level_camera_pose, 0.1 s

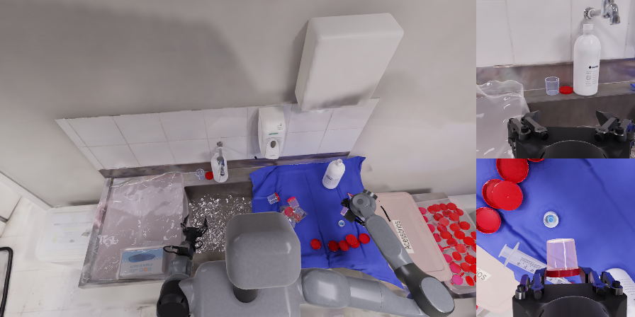R 529 1245 541, 22 91 35, -79 -5 61, 52. L -238 1257 510, 9 29 95, 100 0 -10, 89. Camera 1710, -2 83 56, 100 2 0
R632811385522591535421495561052 L440814378509529595600500490089

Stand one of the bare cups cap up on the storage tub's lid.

R648811374531585543423496564049
